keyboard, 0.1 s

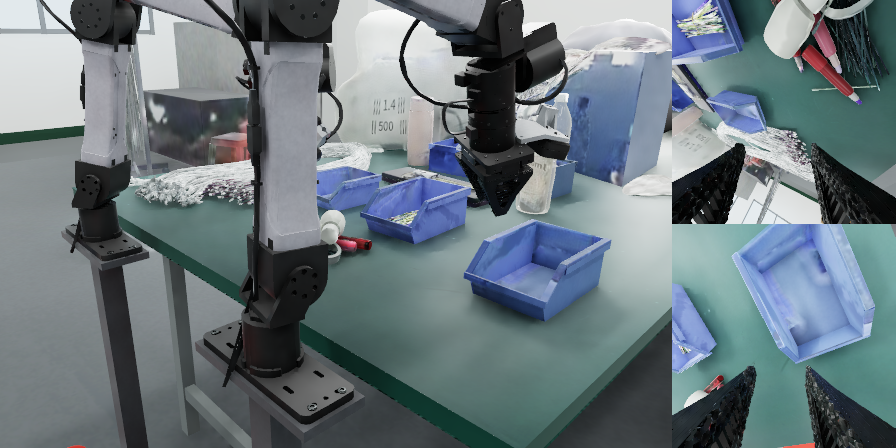R 218 212 709, 18 95 27, 24 23 -94, 47. L -77 202 932, 14 84 52, -78 42 -47, 64. Camera 357, 0 33 94, 100 0 0

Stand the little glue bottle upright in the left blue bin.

L> d8 f6 s7 i1 e3 j2 x1
